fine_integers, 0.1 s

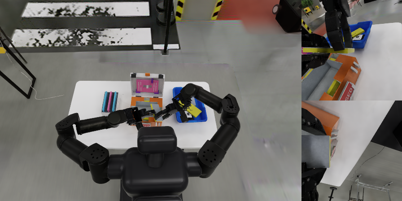R 374 -63 170, -21 66 -72, -28 66 69, 80. L 406 -27 205, 41 -62 -67, -5 71 -70, 13. Camera -129 30 1339, 49 -3 -87, -3 -100 2
37408,-6318,17027,5324,-27811,-11300,7982,40625,-2700,20512,-2902,25589,-10285,1301

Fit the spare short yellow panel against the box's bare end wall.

37371,-6252,17040,5337,-27802,-11303,4493,40622,-2822,20499,-2901,25590,-10284,0
